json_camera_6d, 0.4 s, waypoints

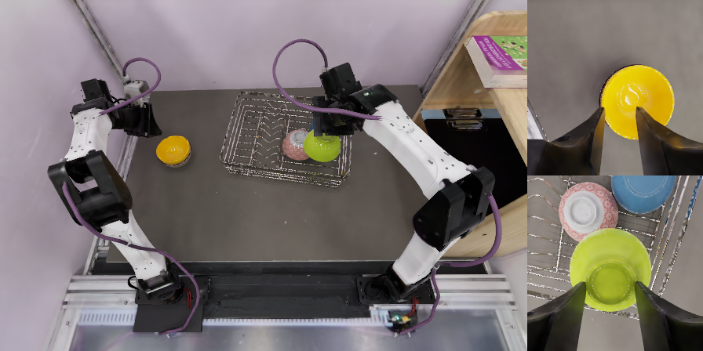R 177 -125 801, -5 -10 99, 100 -6 4, 51. L -348 -146 908, 38 -18 91, 92 19 -34, 30. Camera 854, -4 -49 -87
{"right": {"position": [0.177, -0.125, 0.801], "rotation": [-0.051, -0.993, -0.105, 0.998, -0.056, 0.042], "gripper": 0.051}, "left": {"position": [-0.348, -0.146, 0.908], "rotation": [0.113, -0.963, -0.243, 0.918, 0.195, -0.345], "gripper": 0.030}}

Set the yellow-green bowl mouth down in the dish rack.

{"right": {"position": [0.180, -0.118, 0.811], "rotation": [-0.087, -0.993, -0.078, 0.996, -0.088, 0.018], "gripper": 0.009}, "left": {"position": [-0.350, -0.134, 0.922], "rotation": [0.120, -0.971, -0.207, 0.920, 0.187, -0.345], "gripper": 0.030}}
